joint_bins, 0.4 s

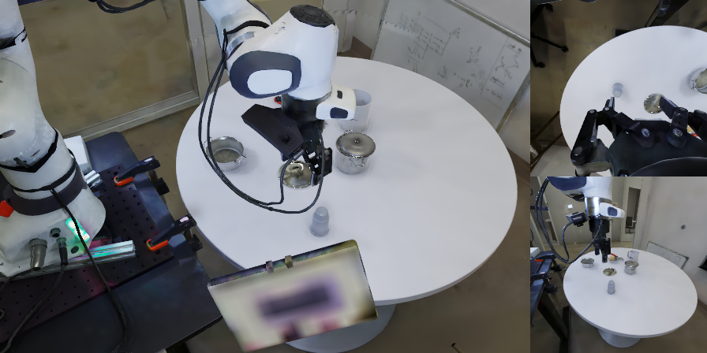R joints -10 11 -11 -141 -1 152 -26, 443 -176 189, -3 -3 -100, -11 99 -2, 87. Camera 64 -667 862, 34 57 -74, 85 -53 -1

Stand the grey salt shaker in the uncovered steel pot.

117 153 136 143 140 139 114 254
